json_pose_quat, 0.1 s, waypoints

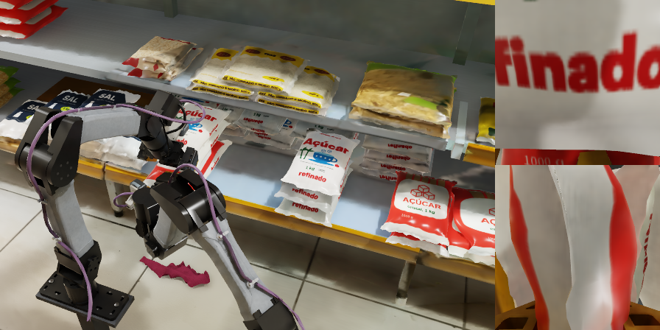R 361 183 67, 99 12 0, 0 0 100, 32. L 377 192 120, 49 3 -87, 3 -100 -2, 92. Camera -507 -369 958, 72 28 -64, 36 -93 -1
{"right": {"position": [0.361, 0.183, 0.067], "rotation": [0.471, 0.468, 0.529, 0.528], "gripper": 0.032}, "left": {"position": [0.377, 0.192, 0.120], "rotation": [0.013, -0.967, -0.011, -0.254], "gripper": 0.092}}

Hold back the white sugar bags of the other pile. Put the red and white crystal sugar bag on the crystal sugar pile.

{"right": {"position": [0.330, 0.186, 0.094], "rotation": [0.457, 0.477, 0.501, 0.559], "gripper": 0.000}, "left": {"position": [0.385, 0.192, 0.131], "rotation": [0.011, -0.964, -0.015, -0.266], "gripper": 0.093}}
